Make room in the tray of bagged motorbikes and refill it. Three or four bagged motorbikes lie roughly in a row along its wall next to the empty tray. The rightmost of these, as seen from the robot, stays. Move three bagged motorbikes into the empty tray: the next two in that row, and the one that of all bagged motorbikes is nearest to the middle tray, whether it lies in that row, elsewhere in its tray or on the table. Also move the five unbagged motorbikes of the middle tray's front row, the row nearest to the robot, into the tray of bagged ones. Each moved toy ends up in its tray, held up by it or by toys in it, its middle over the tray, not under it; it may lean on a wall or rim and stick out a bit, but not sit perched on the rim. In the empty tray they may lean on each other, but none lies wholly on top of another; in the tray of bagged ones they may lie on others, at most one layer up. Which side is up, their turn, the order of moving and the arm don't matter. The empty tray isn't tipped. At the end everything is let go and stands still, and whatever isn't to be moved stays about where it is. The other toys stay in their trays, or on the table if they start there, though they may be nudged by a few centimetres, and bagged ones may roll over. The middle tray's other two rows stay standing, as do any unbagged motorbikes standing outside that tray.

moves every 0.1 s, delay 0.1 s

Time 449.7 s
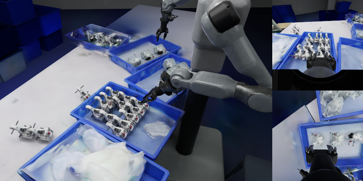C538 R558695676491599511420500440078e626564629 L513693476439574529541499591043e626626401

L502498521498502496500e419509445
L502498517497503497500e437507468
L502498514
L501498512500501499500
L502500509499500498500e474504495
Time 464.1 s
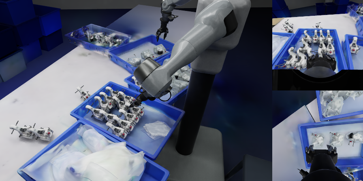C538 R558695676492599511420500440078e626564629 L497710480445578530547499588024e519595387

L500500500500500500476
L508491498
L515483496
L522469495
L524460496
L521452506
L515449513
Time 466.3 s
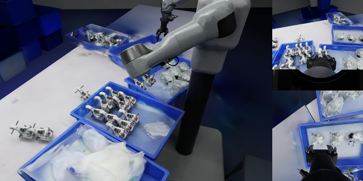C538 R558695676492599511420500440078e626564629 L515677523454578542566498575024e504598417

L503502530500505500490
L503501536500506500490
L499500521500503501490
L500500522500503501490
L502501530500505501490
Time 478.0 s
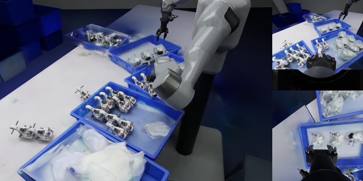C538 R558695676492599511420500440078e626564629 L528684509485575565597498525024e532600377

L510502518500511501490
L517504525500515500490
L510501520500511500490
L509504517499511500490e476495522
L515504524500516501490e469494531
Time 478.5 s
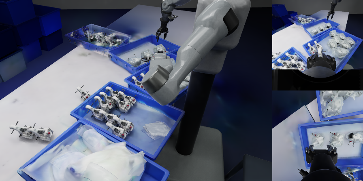C538 R558695676492599511420500440078e626564629 L533685519499575566600498504024e523602388

L513503523501518501490
L508505515500518500490
L507514516499511501490
L508522521500505501490e484507532
L512521515500504499490e488505526
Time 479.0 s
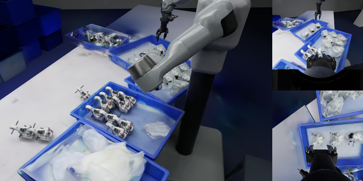C538 R558695676492599511420500440078e626564629 L540690531515574566598498479024e513601401

L504524505
L500527501
L503528499
L502522500
L502515500e497502508
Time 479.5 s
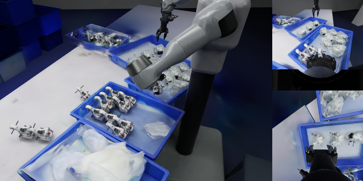C538 R558695676492599511420500440078e626564629 L541701533516574565597498477024e511605408

L501512500e497500508
L500511499
L500510499
L502509499
L502508500
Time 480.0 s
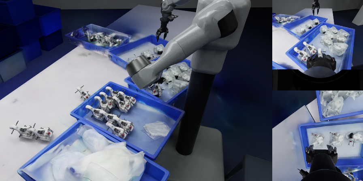C538 R558695676492599511420500440078e626564629 L541706533516574565597498477024e510606411

L501508500
L502508500
L502506499
L502503499
L502501500
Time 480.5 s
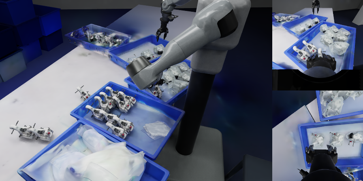C538 R558695676492599511420500440078e626564629 L541709533516574565597498478024e511607411

L503500500
L502500500
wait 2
L501500500500500500519
L501500500500500500519
L499492494500500500516
L498485489500500501505
L494477482
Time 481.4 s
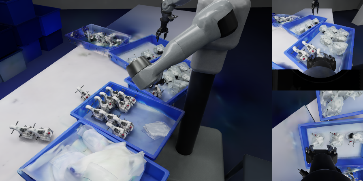C538 R558695676492599511420500440078e626564629 L541706531516574565597499477041e511605408

L494471478
L491471478
L491474479
L494485488
L498496496
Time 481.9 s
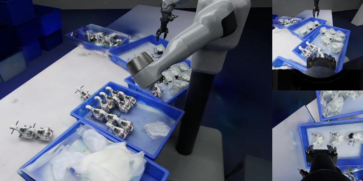C538 R558695676492599511420500440078e626564629 L538694521516574565597499477041e512596398

hold
hold
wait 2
L495500496500496499500e503499494
L481499486502486497500e513496479
L461498469504472495500e527492460
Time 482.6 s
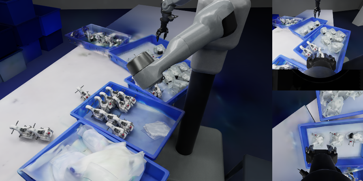C538 R558695676492599511420500440078e626564629 L534694519511573567599498486041e516594392

L444500447504461495500e540486447
L434501423503454496500e549479443
L432503397500450497500e555471445
L439503379496449499500e555465453
L455500377493454501500e549465464
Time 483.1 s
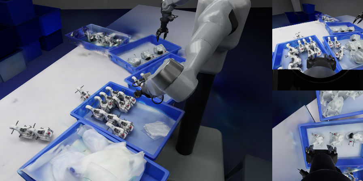C538 R558695676492599511420500440078e626564629 L500695475458572555575493566041e536584369

L474497395493465501500e539469476
L488496433496479501500e524480487
L496497475498492500500e510492495
L500500496
hold
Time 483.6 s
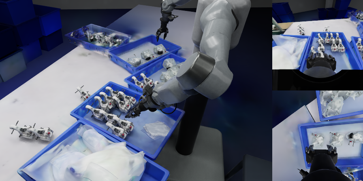C538 R558695676492599511420500440078e626564629 L493694445442575533548499587041e549574360

hold
hold
L494508501
L488515503
L483520505
L482521505
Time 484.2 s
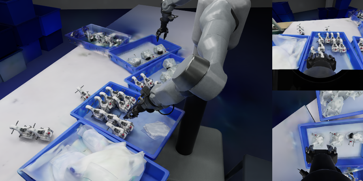C538 R558695676492599511420500440078e626564629 L490699447443575533548499588041e546577362

L486516503
L489513503
L490511504
L491510504
L492508503
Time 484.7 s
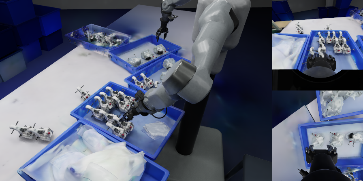C538 R558695676492599511420500440078e626564629 L484706449442575532548499588041e540583365

L495505502
L495504502
L495505502
L495505503
L495505503
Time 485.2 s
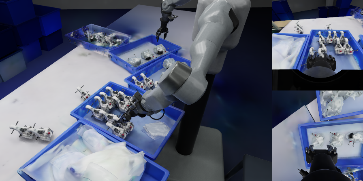C538 R558695676492599511420500440078e626564629 L482709450443575532548499588041e538586367

L496504503
L498501502
hold
hold
hold
L499500500501500501460
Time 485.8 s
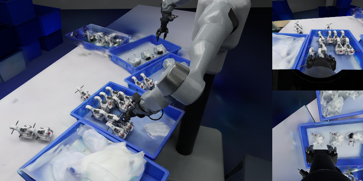C538 R558695676492599511420500440078e626564629 L481710450442575532548499588041e538587368

L499500500501500501460
L500501499500500500470
L500500500500500500476
L500500500500500500476
L500500500500500500476
L508491498
L516482495
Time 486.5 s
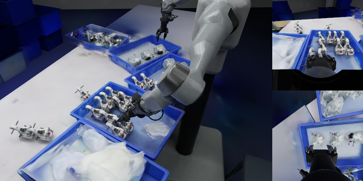C538 R558695676492599511420500440078e626564629 L482708450442575533548499588024e540584367

L522467495
L525457497
L521449509
L517447518501502500490
L514452535502505501490
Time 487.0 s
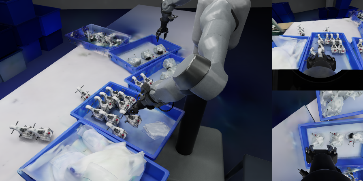C538 R558695676492599511420500440078e626564629 L493688450443575533549499587024e547576361

L514461544501507501490
L515474546502506500490
L512483541502504501490
L512489536501503500490
L508492524
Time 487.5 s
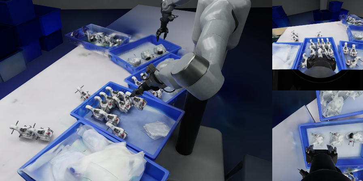C538 R558695676492599511420500440078e626564629 L500677469446575538556499583024e544577362

L507494522501508501490
L508497525500514501490
L510498532500514500490
L510499533500512500490
L510499532501511500490
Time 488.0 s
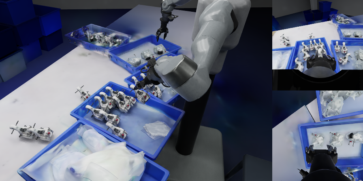C538 R558695676492599511420500440078e626564629 L506676483455575548572499570024e537582367

L509499531501510501490
L510499533500510501490
L512500535500510500490
L506499523501506500490
L505499522501506501490
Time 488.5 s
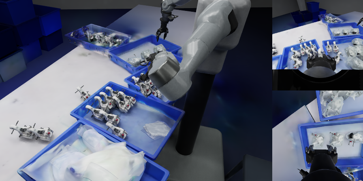C538 R558695676492599511420500440078e626564629 L511676498463575555582498557024e528589375

L508500529500509501490
L512499536501510500490
L506499523501506500490
L506499523500506501490
L509500530500509501490
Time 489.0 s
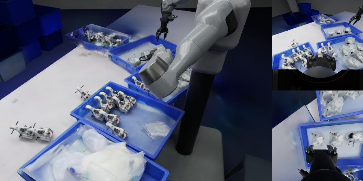C538 R558695676492599511420500440078e626564629 L516677511471575559589499545024e520593385

L511499536501510500490e475502531
L504499522500506500490e481496522
L506499522500507501490
L510501529500509501490
L512500535501510500490
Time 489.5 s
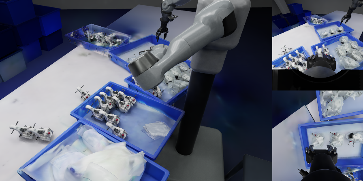C538 R558695676492599511420500440078e626564629 L522677526481575564595499530024e511595398

L506500522500506500490e483493525
L504499522500506501490e481489528
L509500529500509501490
L511500534501510500490
L506501521500506500490
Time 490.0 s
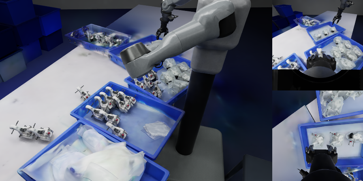C538 R558695676492599511420500440078e626564629 L528678541492575566599498515024e503593413

L504500522500506501490e487488529
L509500530500509501490e484484539
L509500535501510501490
L504501522500506500490
L504501522500506501490e493489528
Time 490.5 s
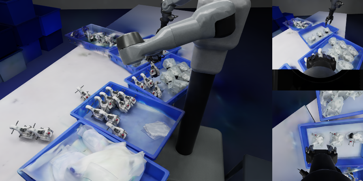C538 R558695676492599511420500440078e626564629 L532678553501575566600498501024e498590430

L509500530500508501490e493487537
L511500535501510501490
L505501522500506500490
L503501522500506501490
L508500529500510500490
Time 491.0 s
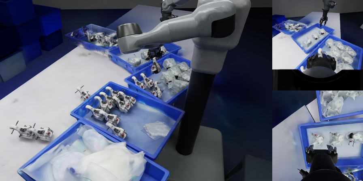C538 R558695676492599511420500440078e626564629 L538679567510575565599498487024e497587446

L509500533501511500490
L505505531501510501490
L507509531500510501490
L504521523500506501490
L499530515
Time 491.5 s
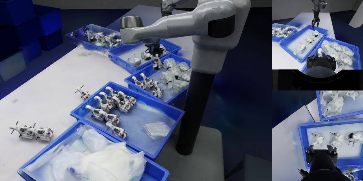C538 R558695676492599511420500440078e626564629 L543682582522574563595499469024e499588460

L501538508
L502522506e510526502
L500521502e509527496
L499523502
L499525500
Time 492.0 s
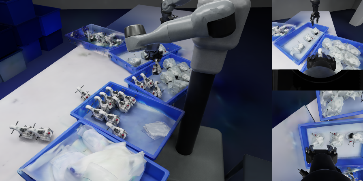C538 R558695676492599511420500440078e626564629 L543697584522575563595499469024e504599464

L501520501
L500515500e509520495
L501511500e509521493
L500509501
L499508501
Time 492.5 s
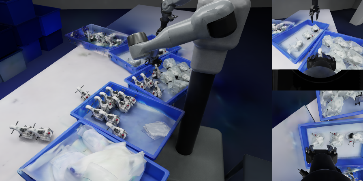C538 R558695676492599511420500440078e626564629 L544705584522575563595498469024e508607463

L499507501
L502507501e507513496
L501507501e508515495
L500507500
L498505500
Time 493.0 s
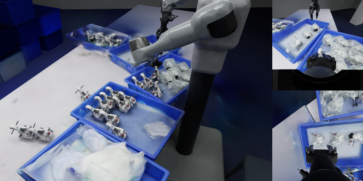C538 R558695676492599511420500440078e626564629 L544709584522575563595498469024e510611462

hold
hold
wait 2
L500500500500500500519
L500500499500500500519
L498492494500500500516
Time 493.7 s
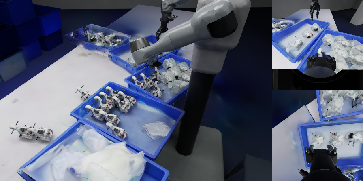C538 R558695676492599511420500440078e626564629 L544709585522574563595498469037e509611461

L496484488500500500505
L492471483e488491474
L493463480e486487469
L494456480
L495452481
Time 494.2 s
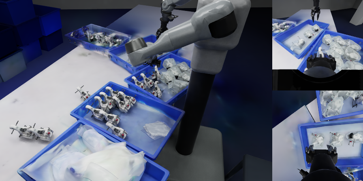C538 R558695676492599511420500440078e626564629 L540696575522575562595498469041e504605450

L495450481
L495450482
L495456484e485461484
L496461486e486459488
L497479491
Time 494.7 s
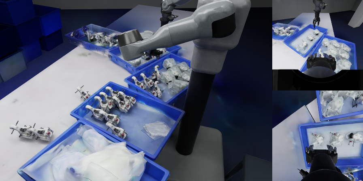C538 R558695676492599511420500440078e626564629 L537674566522574563595498469041e498592440

L500494497
L502500499
hold
hold
hold
hold
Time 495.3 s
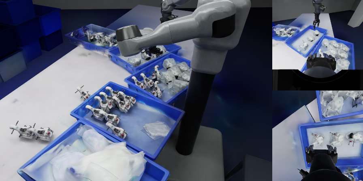C538 R558695676492599511420500440078e626564629 L537673565522574563595498469041e497588437

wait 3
L497500498500499500500e500501496
L490503492501495498500e502504486
L479507484502490496500e505509472
L470511475503486495500e509513459
L463514465504483494500e514514448
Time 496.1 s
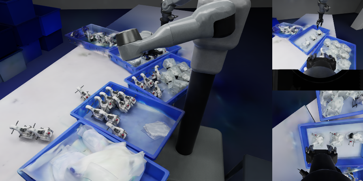C538 R558695676492599511420500440078e626564629 L528675559516572567598495481041e500591426

L457518453504479493500e520513439
L453522440503476493500e528511433
L453525428502474494500e535506431
L453526415501472495500e542500430
L457525404499471496500e547492432
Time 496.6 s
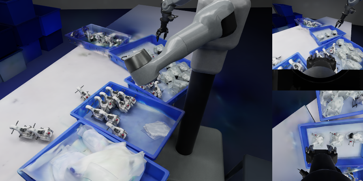C538 R558695676492599511420500440078e626564629 L503687525491568573596485525041e515593394

L462523394498471498500e551485437
L470519390497473500500e553478444
L477515387495474500500e552472452
L484508390494476501500e549468461
L490501398493479503500e545466469
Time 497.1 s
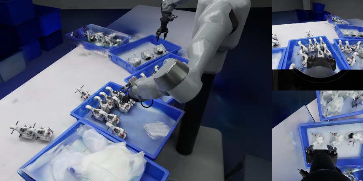C538 R558695676492599511420500440078e626564629 L486696467458572555571489569041e539582367

L496497410493482503500e539467477
L499494427495486502500e531471484
L500494446496490502500e522478490
L500495469497494502500e513487495
L500497490e505495498
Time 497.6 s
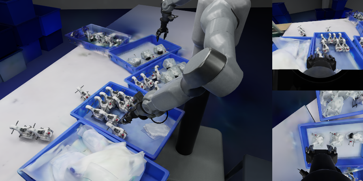C538 R558695676492599511420500440078e626564629 L485694433444575536553499585041e554570358

L499498499
hold
hold
hold
L494507502
L488515504
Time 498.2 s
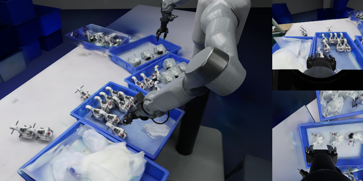C538 R558695676492599511420500440078e626564629 L484695433444575536553499585041e554570358

L483521507
L482521506
L486516505
L488513504
L490512504
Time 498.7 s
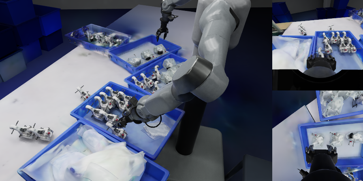C538 R558695676492599511420500440078e626564629 L477704436444575536553499585041e548578361

L491510505
L493509504
L495506503
L496505503
L496505503
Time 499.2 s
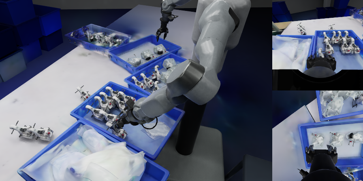C538 R558695676492599511420500440078e626564629 L474707437444575536553499585041e544582363

L496506504
L495506504
L496504503
L498502502
hold
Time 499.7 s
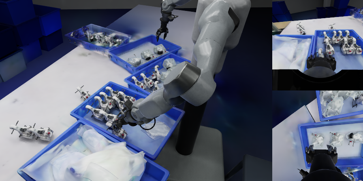C538 R558695676492599511420500440078e626564629 L472710438444575536553499585041e543584364

L500501502
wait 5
L500500500500500500460
L500500500500500500460
L500500500500500500471
L499500499500500500476
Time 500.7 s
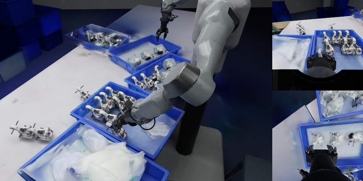C538 R558695676492599511420500440078e626564629 L472710439444574536553499585024e544583364

L499500499500500500476
L500500499500500500476
L507490497
L515481494
L522467494
L526457496
L524450506
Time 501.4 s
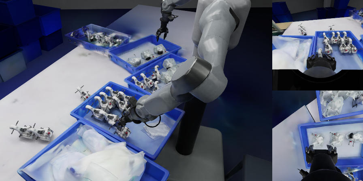C538 R558695676492599511420500440078e626564629 L480698435444575535553499585024e550575360

L520448516
L523453531501506500490
L528460539501510500490
L530463542501510501490
L530464541501509501490
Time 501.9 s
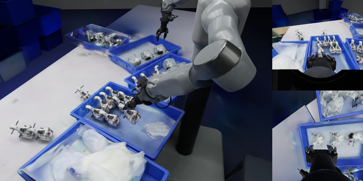C538 R558695676492599511420500440078e626564629 L493677447448575540561500579024e559564356

L527471537501507500490
L522478531501506500490
L521482529501505500490
L513488520501503501490
L516492523501506501490
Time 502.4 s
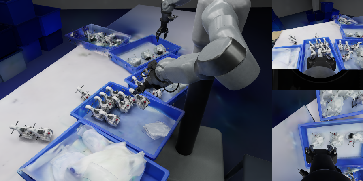C538 R558695676492599511420500440078e626564629 L504667462452575546568499574024e560564356

L520496526500508500490
L523497527501508499490
L522501526501511500490
L525505528500514500490
L521506523500512499490
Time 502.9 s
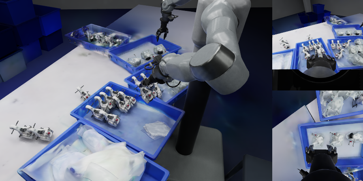C538 R558695676492599511420500440078e626564629 L514667474460574554580500560024e555569357

L520506523500510499490
L521508525500510500490
L524508528500511500490
L516506517500507499490
L516506518500507499490
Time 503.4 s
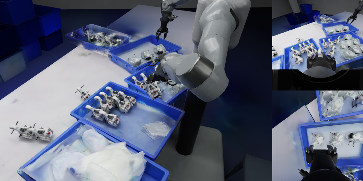C538 R558695676492599511420500440078e626564629 L523670486470574560589499546024e547578361

L521508524500510500490
L525508529501511500490
L517506517500507500490
L517506517500508499490
L520508523500510500490
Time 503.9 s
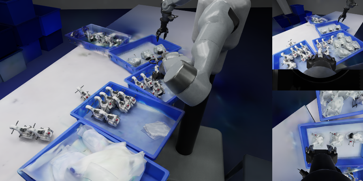C538 R558695676492599511420500440078e626564629 L533673497480575564595499532024e539587368

L523508528500511500490
L516506518500507500490e480511517
L515505518500507500490e478509519
L519507523499510500490
L523508528500511500490
